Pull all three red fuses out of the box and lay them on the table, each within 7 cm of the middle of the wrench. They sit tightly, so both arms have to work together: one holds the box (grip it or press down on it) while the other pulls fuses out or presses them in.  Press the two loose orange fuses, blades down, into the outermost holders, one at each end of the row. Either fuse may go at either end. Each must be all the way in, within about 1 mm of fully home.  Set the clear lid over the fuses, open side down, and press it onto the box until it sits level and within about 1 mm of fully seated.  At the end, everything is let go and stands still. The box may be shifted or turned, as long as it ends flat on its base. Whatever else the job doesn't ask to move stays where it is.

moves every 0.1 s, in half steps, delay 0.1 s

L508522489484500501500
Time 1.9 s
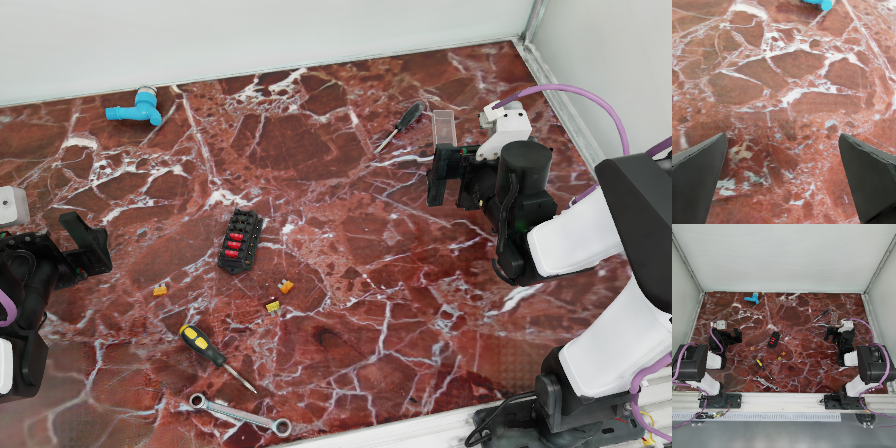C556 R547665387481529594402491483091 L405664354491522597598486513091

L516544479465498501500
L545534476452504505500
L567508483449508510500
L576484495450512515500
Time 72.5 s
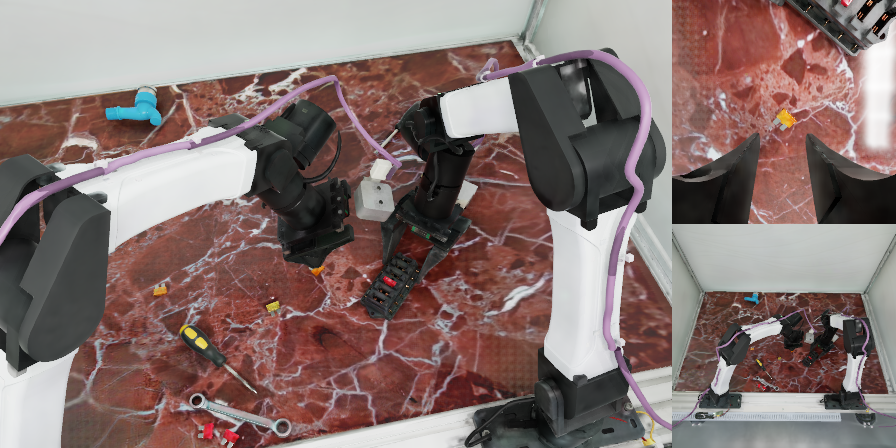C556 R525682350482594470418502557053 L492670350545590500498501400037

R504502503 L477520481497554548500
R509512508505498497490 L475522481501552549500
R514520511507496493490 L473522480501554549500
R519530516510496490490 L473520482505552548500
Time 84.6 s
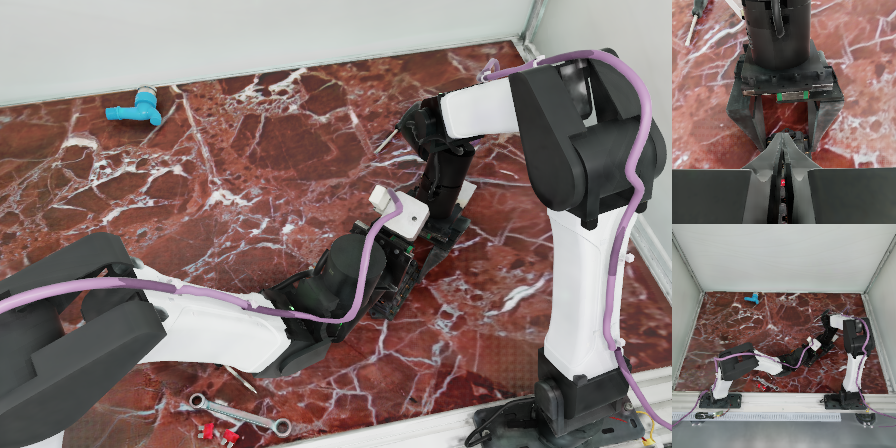C556 R525682350481593470417501555053 L522661346556526579581506441000

R532554525514496478490 L510440520511490484500
R532554525514496480490 L510440520511488484500
R532554523514496480490 L510440520511488484500
R532554523514496478490 L509446518511490486500
R532554525514496478490 L502460511508492489500
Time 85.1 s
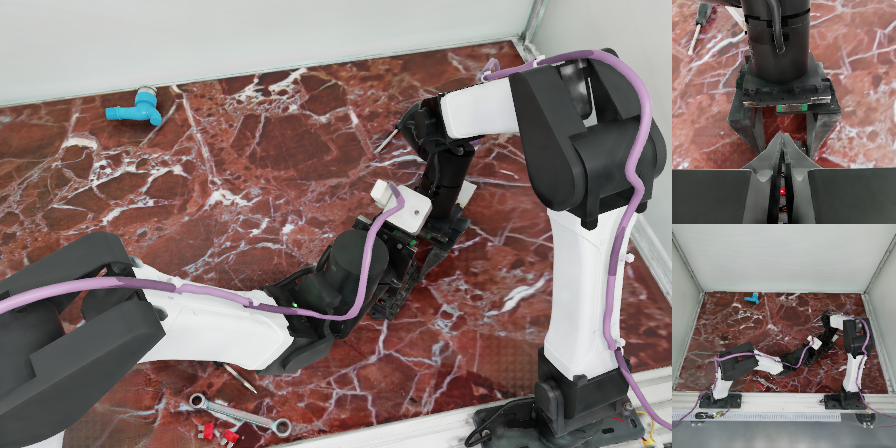C556 R525682350481593470417501555053 L524657348555521581582504443000

R532554525514496480490 L499476506505494493500
R532554525514496480490 L498484502
R532554523514496478490 L500488500
R532554523514496478490 L500492500
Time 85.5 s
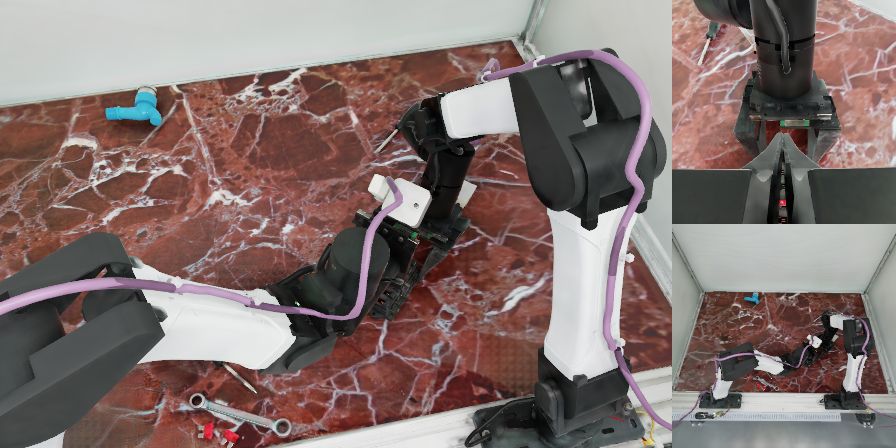C556 R525682350481593470417501555053 L524655349553518583584503446000

R532554525514496480490 L500494500
R532554525514496480490 L500496498
R532554525514496478490 L500496498
R530554522514496478490 L500496500
R532554523514496480490 L500496498
R532554523514496480490 L500496498
R532554525514496478490
R530554524514496478490
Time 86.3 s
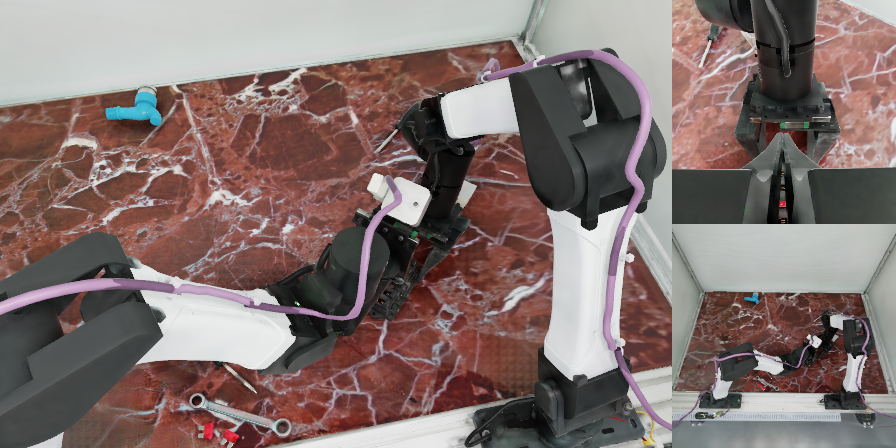C556 R525682350481593470417501555053 L524654349553517583584503446000

R532554523514496480490
R532554525514496480490 L498504500
R532554525514496480490 L498504500
R530554522514496478490 L498504500
R530554522514496478490 L498504500
R532554523514496478490 L498504500
R532554525514496480490 L498520491490512510538
R532554525514496480490 L496534481480526517538
R532554523514496480490 L488540477473536525532
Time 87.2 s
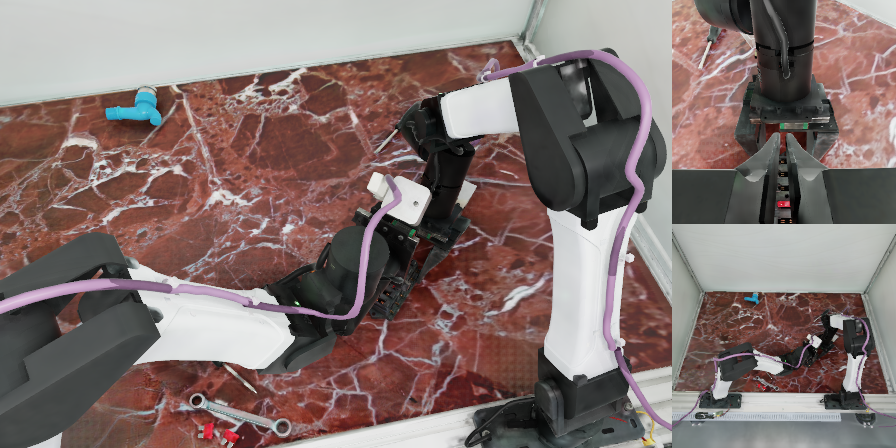C556 R525682350481593470417501555053 L524654348554518582583503444021

R530554522514496478490 L478540479466542528500
R532554523514496478490 L469542484465546534500
R532554525514496480490 L469540484464548536500
R532554523514496480490 L473534480466552538500
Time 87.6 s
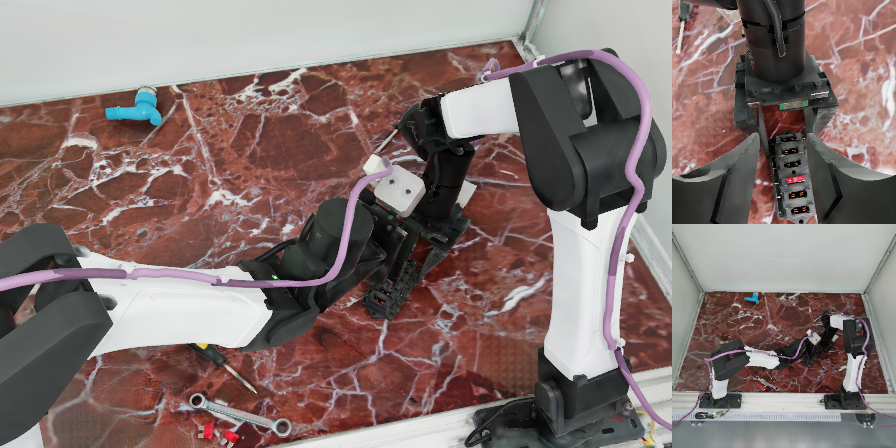C556 R525682350481593470417501555053 L519656348565537567572502430038

R532554523514496478490 L474530479468554539500
R532554523514496478490 L472530474468556541500
R532554523514496480490 L467530473469556543500
R532554525514496480490 L465532471471556545500
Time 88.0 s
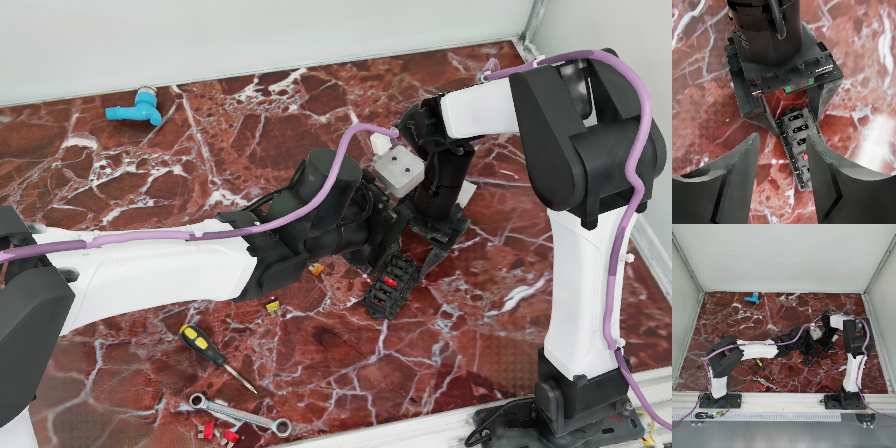C556 R525682350481593470417501555053 L516655348570553548555502417038

R532554523514496478490 L461542470470556547500
R532554523514496478490 L458558467470556549500
R532554525514496480490 L452574464469554553500
R532554525514496480490 L448574463469554553500
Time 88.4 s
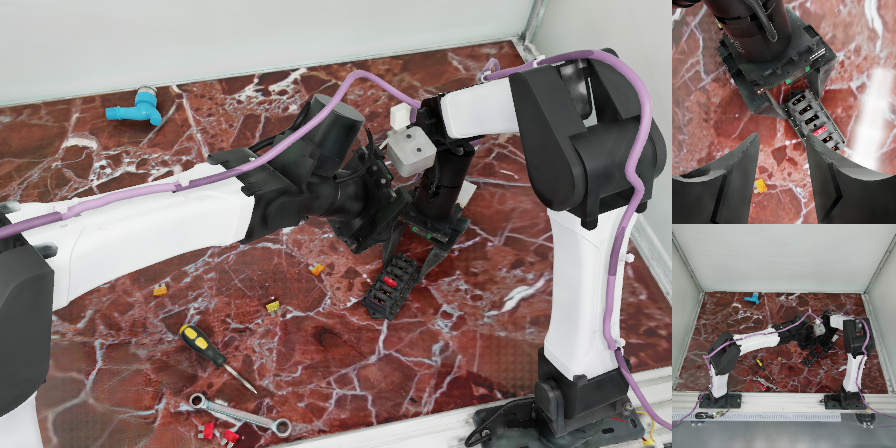C556 R525682350481593470417501555053 L513652349569565532539505408038

R532554523514496478490 L450566464472552551500
R532554523514496478490 L450556466476552550500
R532554523514496480490 L447554467476552550500
R532554525514496480490 L445554467477552553500
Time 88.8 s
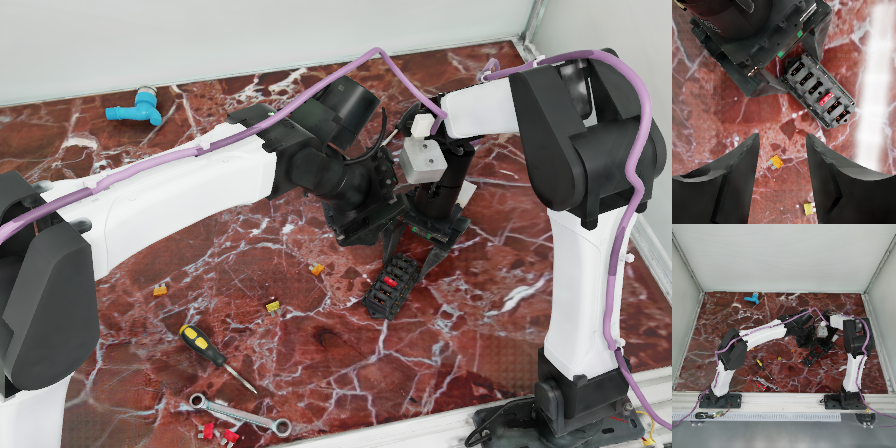C556 R525682350481593470417501555053 L510654350559580516518506402038

R532554523514496478490 L443552468479550553500
R532554523514496478490 L439554468481550553500
R532554523514496480490 L437552467485548556500
R532554525514496480490 L440550472489548555500
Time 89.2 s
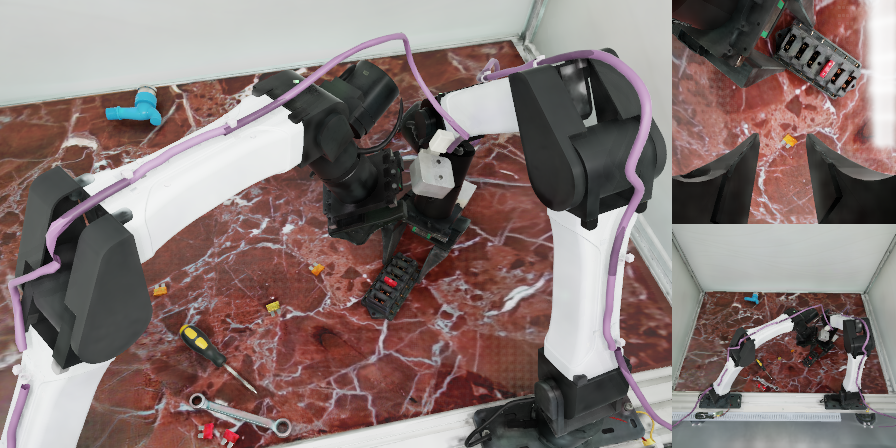C556 R525682350481593470417501555053 L506655351543590503494506400038

R532554525514496478490 L442550474491548555500
R532554523514496478490 L448550473495550554500
R532554525514496480490 L451552478498550553500
R532554525514496480490 L451556482502550551500
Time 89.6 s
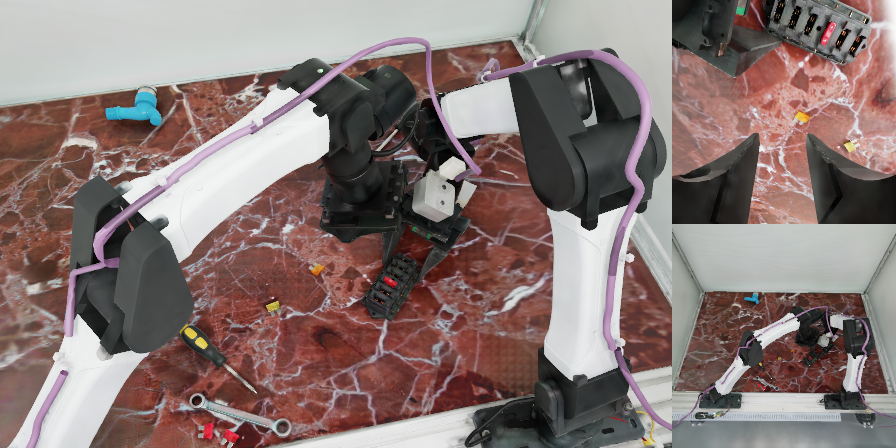C556 R525682350481593470417501555053 L503657352528596501476508403038

R532554523514496478490 L453558489505550548500
R530554522514496478490 L454564493507550546500
R532554523514496478490 L454572493509550547500
R532554525514496480490 L453578489509548547500
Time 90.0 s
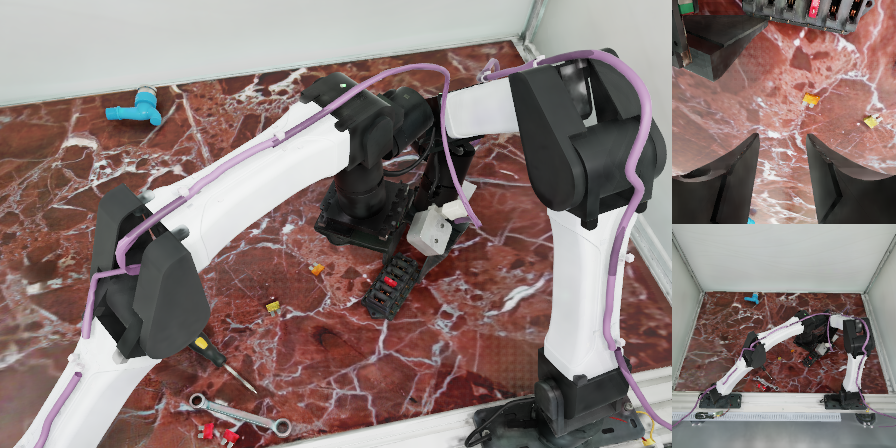C556 R525682350481593470417501555053 L499662352509599504453508412038

R532554523514496480490 L457566492512546541500
R532554525514496478490 L468534496513536529500
R532554525514496478490 L478514500511526518500
R532554525514496480490 L484504501509516514500
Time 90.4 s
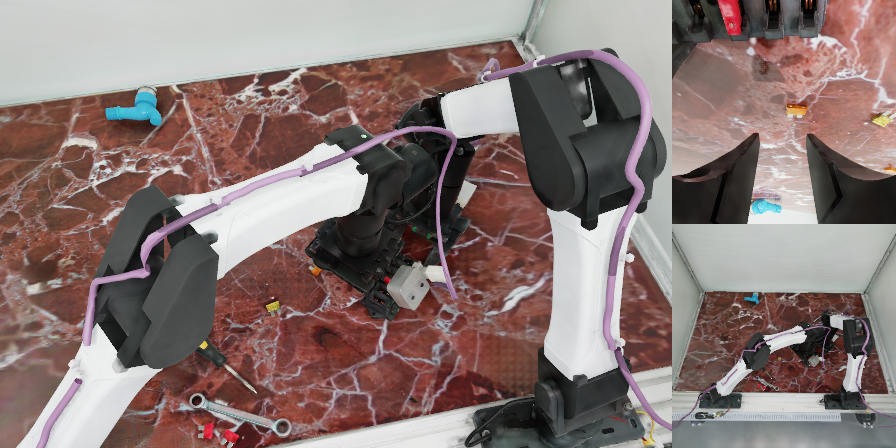C556 R525682350481593470417501555053 L495672351494599509438504422038

R532554525514496480490 L481512494503512515500
R532554523514496478490 L476520485501510516500
R530554522514496478490 L477522481497510518500
R532554523514496480490 L476522477495508517500
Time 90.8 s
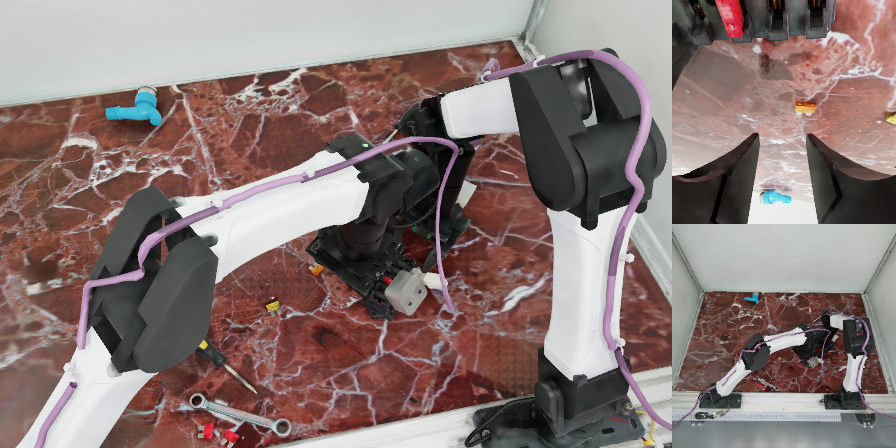C556 R525682350481593470417501555053 L495674351492599513436506424038

R532554525514496480490 L480516478493506515500
R532554525514496478490 L476518475491504515500
R532554525514496478490 L476518477489504514500
R532554523514496480490 L474516479489504514500
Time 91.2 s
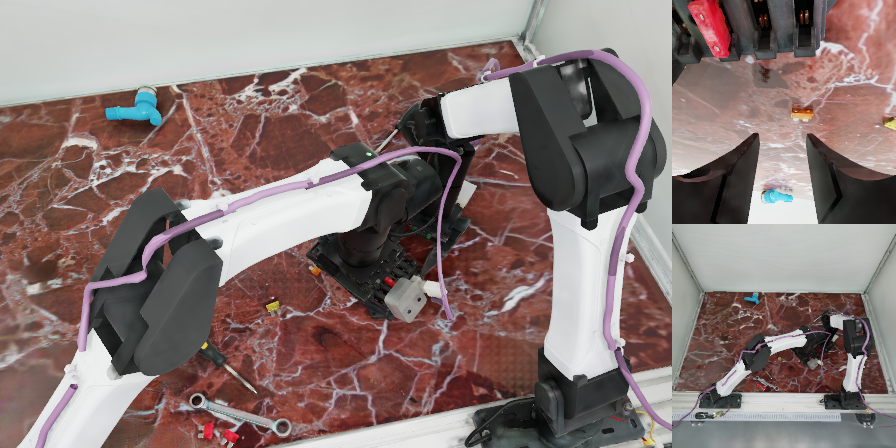C556 R525682350481593470417501555053 L495674351492599514435506424038

R532554525514496480490 L476514479491504513500
R532554523514496478490 L476514479491504513500
R532554523514496478490 L476514479491504513500
R532554525514496480490 L477508481491504513500
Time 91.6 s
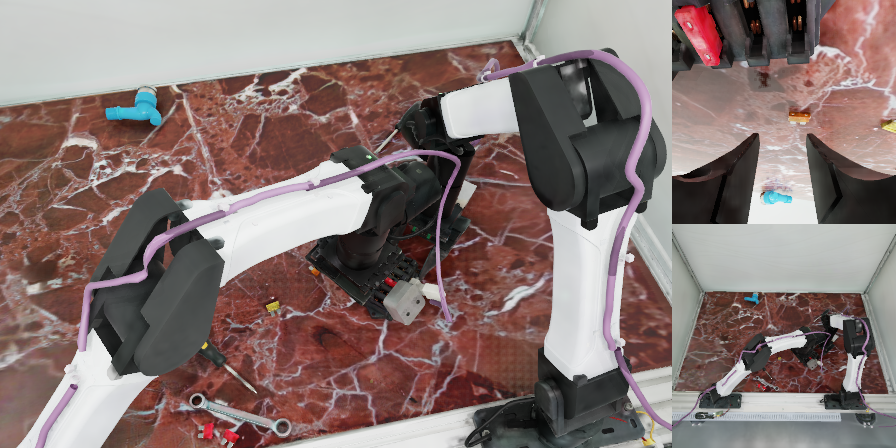C556 R525682350481593470417501555053 L495675350491599514435505424038

R532554525514496480490 L481506484492504511500
R532554523514496478490 L484504487492504509500
R532554523514496478490 L486504489495502507500
R532554525514496480490 L491504492495502505500
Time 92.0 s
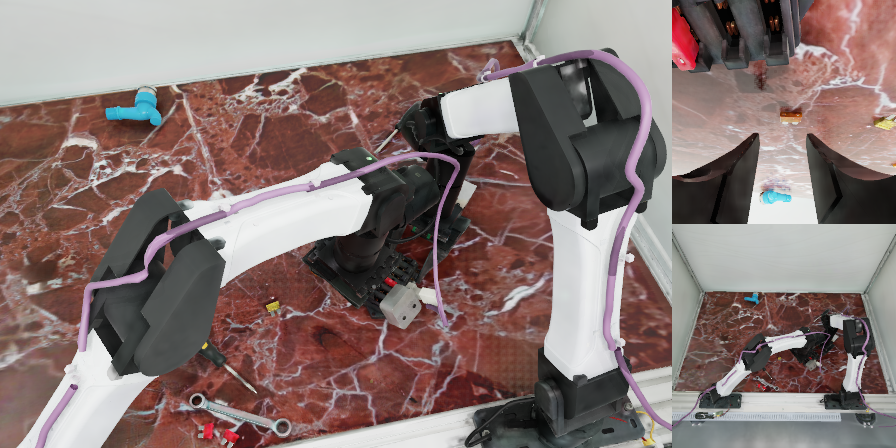C556 R525682350481593470417501555053 L493675349488599512434501425038

R532554525514496480490 L495504495
R532554523514496478490 L498504498
R532554523514496478490
R532554525514496478490 L504504501
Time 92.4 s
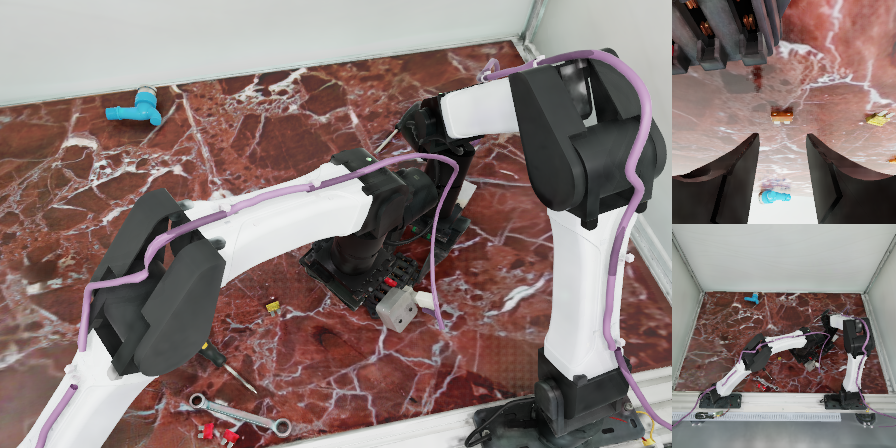C556 R525682350481593470417501555053 L492675348486599511433499425038

R532554525514496480490 L502504502
R532554525514496480490 L502504502
R532554525514496478490 L502502502
R532554523514496478490 L502502502
R532554523514496478490 L502502502
R532554525514496480490 L502502502
R532554525514496478490
R532554525514496478490
R532554523514496478490
R532554525514496480490
R532554525514496480490
R532554523514496478490 L506512503
R532554523514496478490 L507520504502502498500
R532554525514496480490 L509524504
R532554523514496478490 L509524504
R532554523514496478490 L503528496
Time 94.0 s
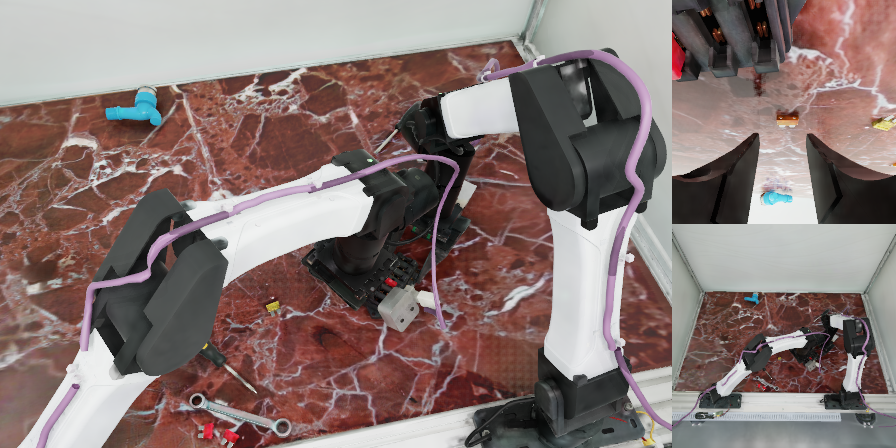C556 R525682350481593470417501555053 L493677349488599512433501426038

R532554525514496480490 L497532493
R532554525514496478490 L496530491
R532554523514496478490 L494528491
R532554523514496478490 L494524491
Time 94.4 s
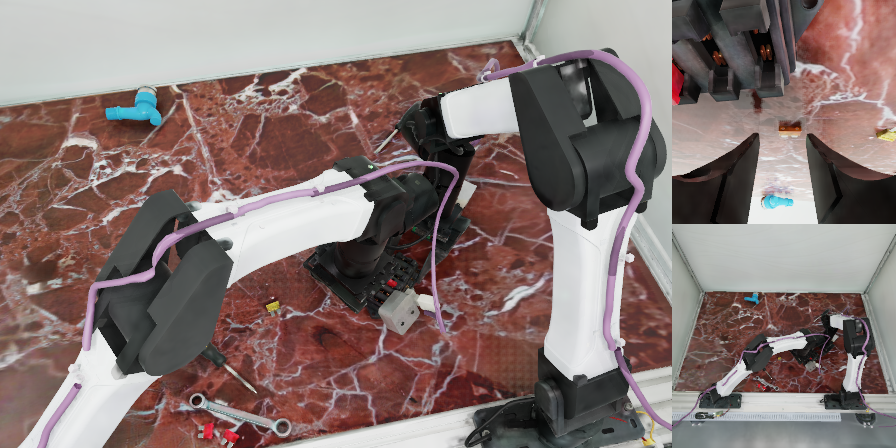C556 R525682350481593470417501555053 L494679349488599512433501426038

R532554525514496480490 L493520493
R532554525514496480490 L495516493
R532554525514496478490 L497510495
R532554523514496478490 L497508495
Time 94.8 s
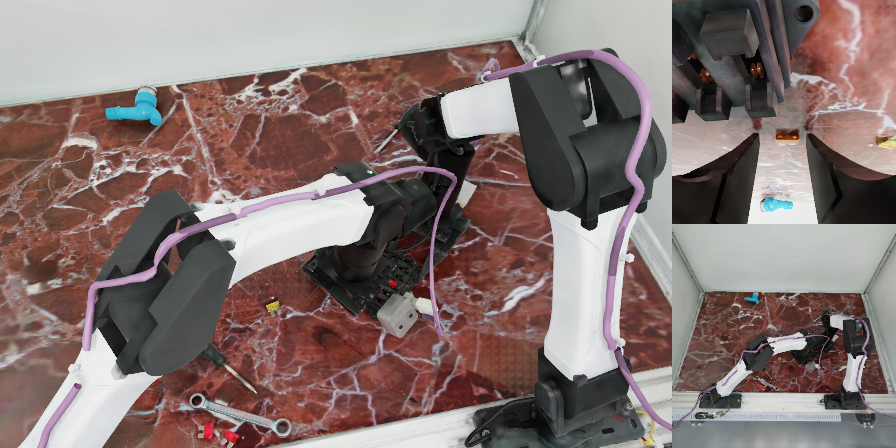C556 R525682350481593470417501555053 L493681349488599512433501426038

R532554525514496478490 L495508493
R532554525514496480490 L495508493
R532554523514496480490 L495508493
R532554523514496478490 L497506495
R532554523514496478490 L497506495
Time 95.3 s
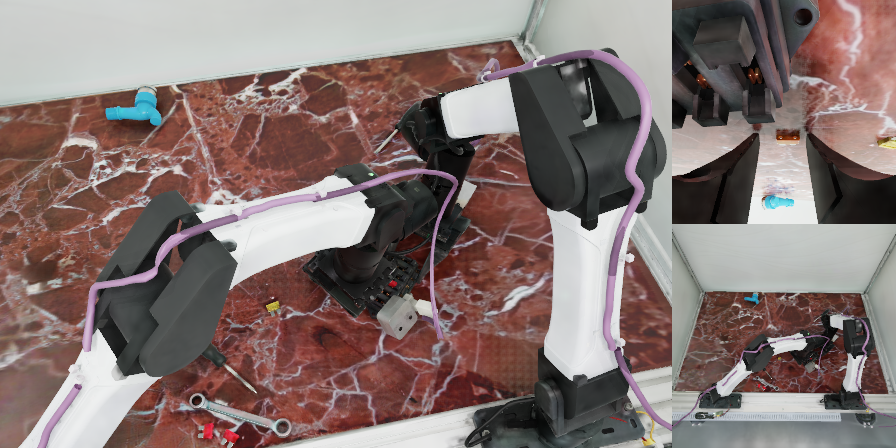C556 R525682350481593470417501555053 L493681349487598513432501426038

R532554525514496478490 L495506495
R532554525514496480490 L495506495
R532554525514496480490 L495510493494500501500
R532554525514496480490 L496514491494500501500
R532554523514496478490 L496514489494500501462
R530554522514496478490 L498514489494500501462
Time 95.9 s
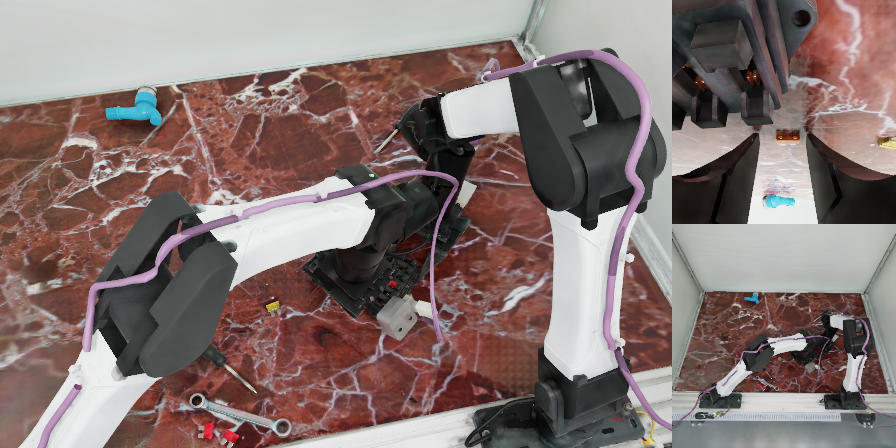C556 R525682350481593470417501555053 L493681349486598513432500427032

R532554525514496478490 L500514492494498499475
R532554525514496480490 L502508492494498499484
R532554525514496480490 L501508494494498499484
R532554523514496478490 L501508494494498499484
R532554525514496478490 L500474482482498490490
R532554523514496480490 L498438469469496482490
R532554525514496480490 L508414469463486470490
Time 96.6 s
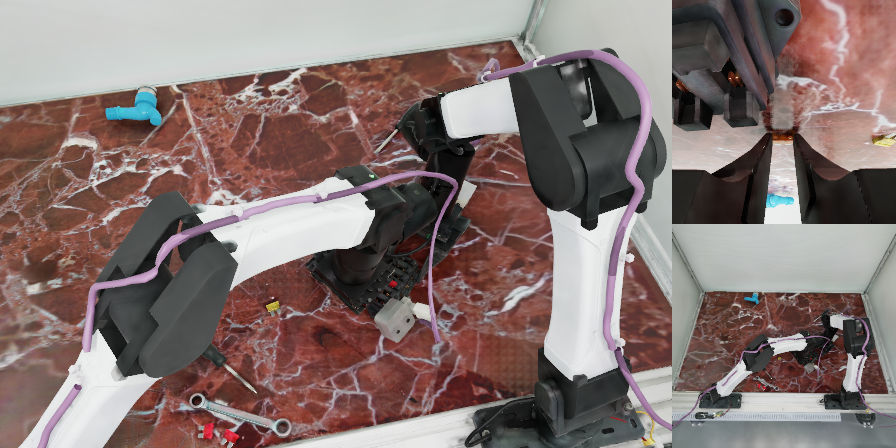C556 R525682350481593470417501555053 L492681347486599509432497427018

R532554525514496478490 L518394479465474462490
R532554523514496478490 L529394498474462456490
R532554523514496480490 L533408500478456457490
R532554523514496480490 L533432496479452459490
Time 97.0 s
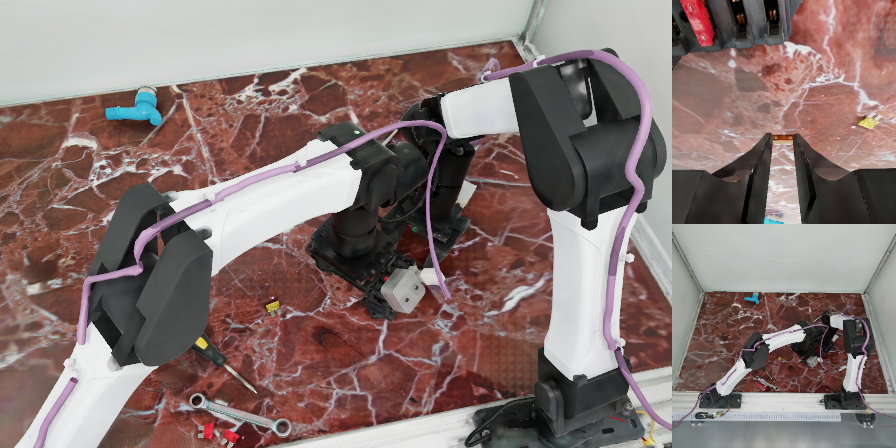C556 R525682350481593470417501555053 L495670348503600496440499420018

R532554523514496478490 L536444495479450459490
R532554523514496478490 L539450499482448458490
R532554525514496478490 L544448507485446454490
R532554525514496478490 L548442514489444451490
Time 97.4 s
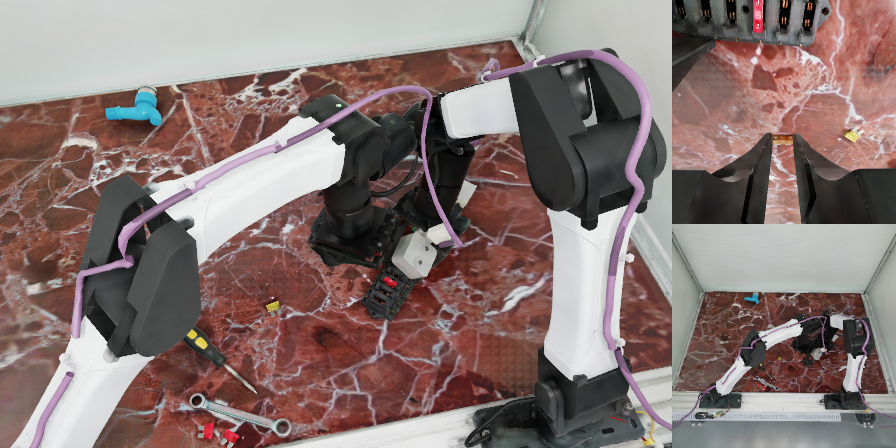C556 R525682350481593470417501555053 L498668347518598489459497409018

R532554525514496480490 L548436516494444448490
R532554523514496478490 L548430516496446446490
R532554523514496478490 L551426518499446445490
R532554525514496480490 L554424525503446444490
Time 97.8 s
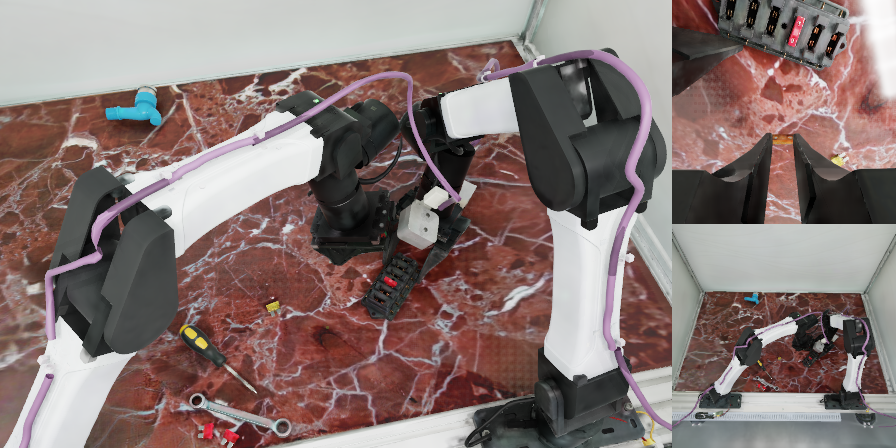C556 R525682350481593470417501555053 L500667347533594491478498402018

R532554525514496478490 L554426527503446442490
R532554525514496478490 L552426527507446442490
R532554525514496480490 L551422530510446441490
R532554525514496480490 L553418533514448440490
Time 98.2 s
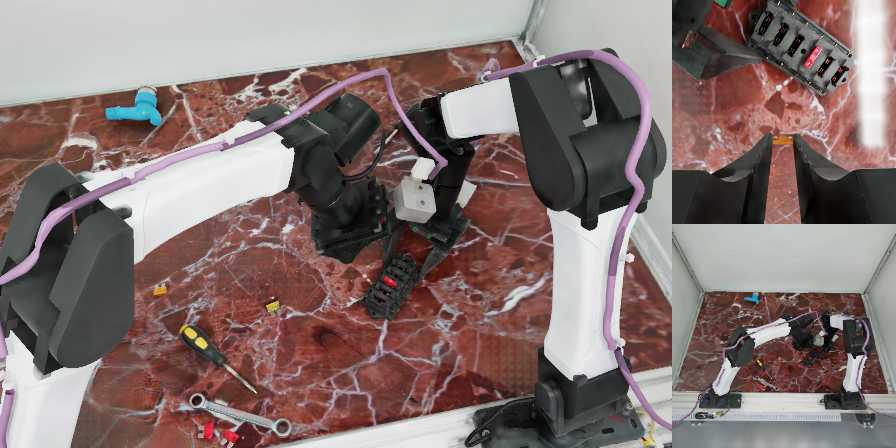C556 R525682350481593470417501555053 L503664346549587501502500400018

R532554525514496478490 L554414537516448440490
R530554522514496478490 L552412537518448440490
R532554523514496480490 L550412538522448441490
R532554525514496480490 L546412538525446444490
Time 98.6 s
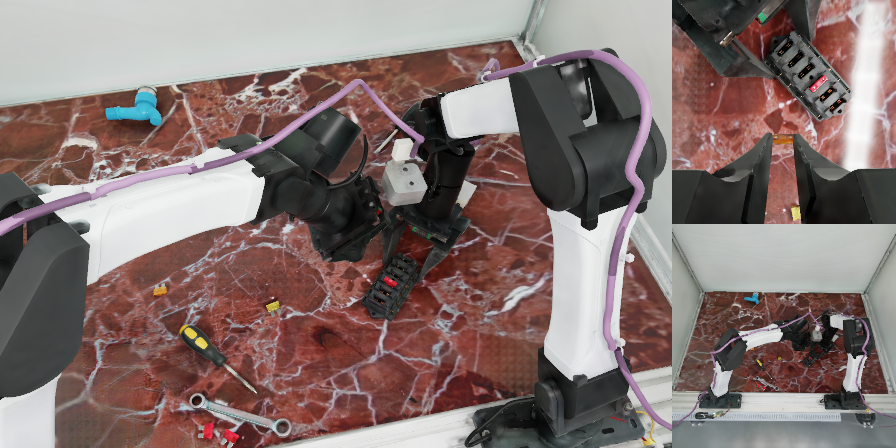C556 R525682350481593470417501555053 L506662346562577517526500403018

R532554525514496478490 L546410538529446445490
R532554525514496478490 L548406536531446445490
R532554525514496478490 L544404537533444445490
R532554525514496480490 L539402538537444446490
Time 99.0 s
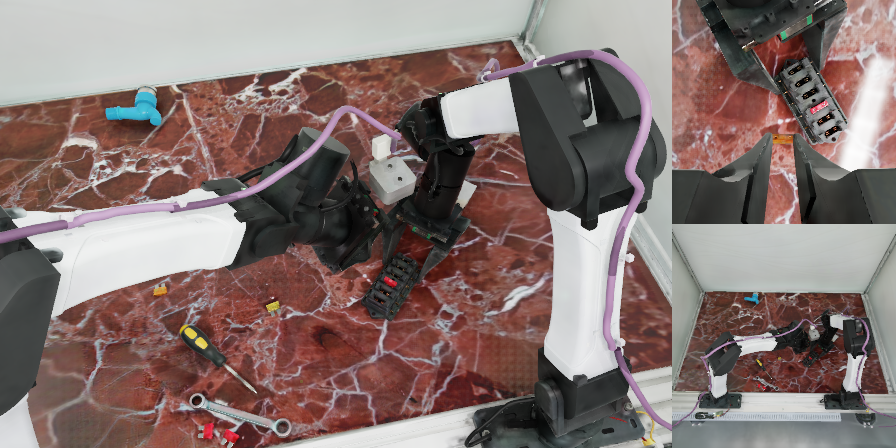C556 R525682350481593470417501555053 L509661345567563539549502413018

R532554525514496480490 L533400539539442447490
R532554525514496480490 L532398537541442447490
R532554523514496478490 L528396536541442447490
R530554522514496478490 L528396532543442447490
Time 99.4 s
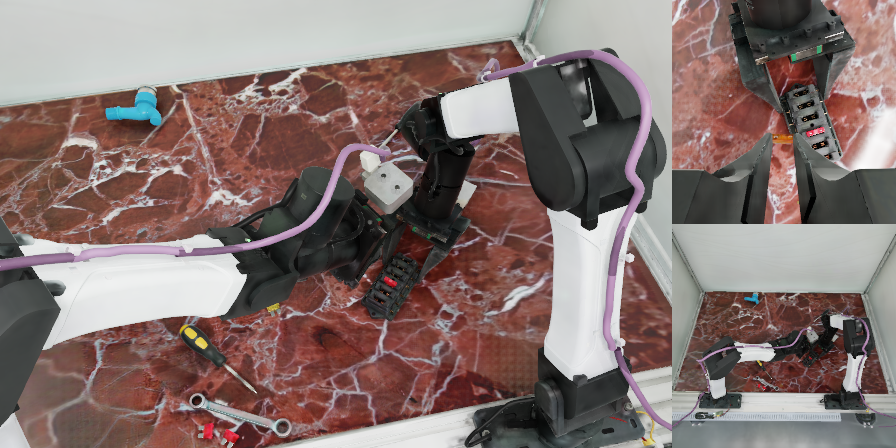C556 R525682350481593470417501555053 L512660345563551558565505424018

R532554523514496478490 L527398528545442450490
R532554525514496480490 L531414529538452454490
R532554525514496480490 L533436529530464463490
R532554525514496478490 L527464530520472471490
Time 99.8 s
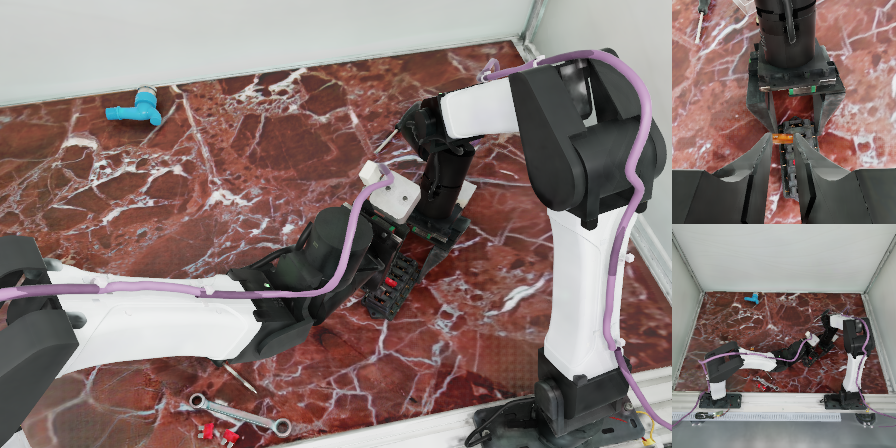C556 R525682350481593470417501555053 L518653345555530578580507440018

R532554523514496478490 L525474527515478476490
R532554523514496478490 L522462525513484476490
R532554525514496480490 L527452520511490476490
R532554525514496480490 L531450520511494476490
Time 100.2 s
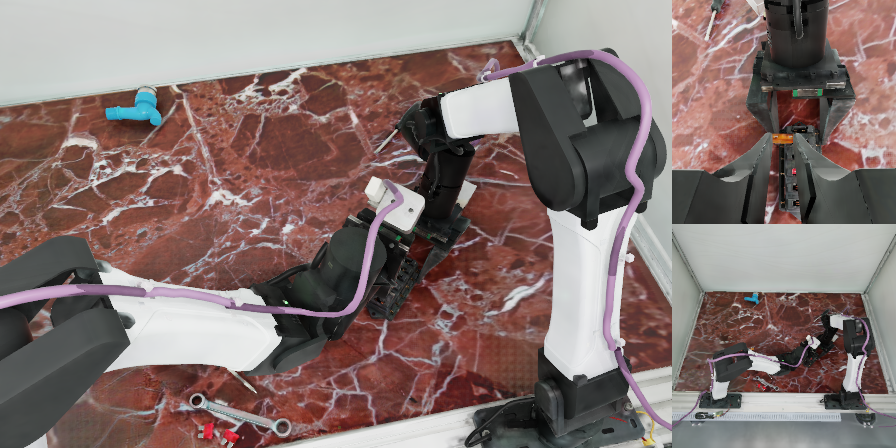C556 R525682350481593470417501555053 L518658346550529582584508446018

R532554525514496478490 L533454521509496477490
R530554522514496478490 L535462519506498481490
R532554525514496480490 L533466517505500483490
R532554525514496480490 L532460514506500481490
